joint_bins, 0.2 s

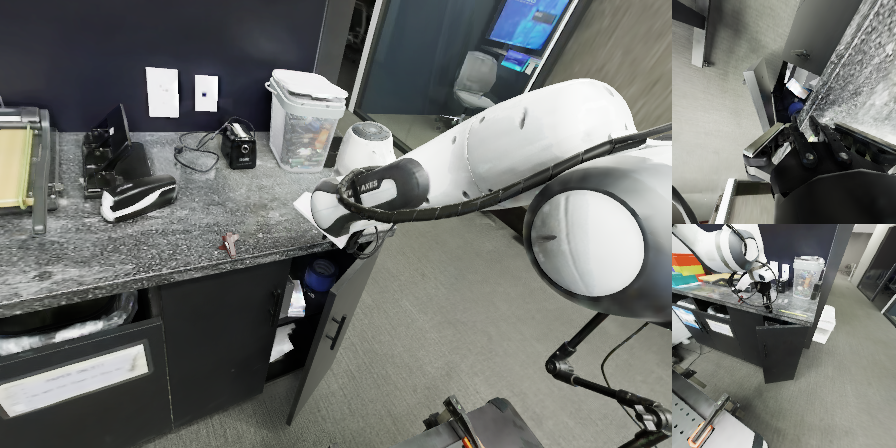R joints 8 46 -7 -88 -4 149 66, 770 6 26, 25 -11 -96, 84 52 16, 29. Camera 194 363 572, 69 -43 -59, -36 -90 23

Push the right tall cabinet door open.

116 136 143 124 129 139 104 79
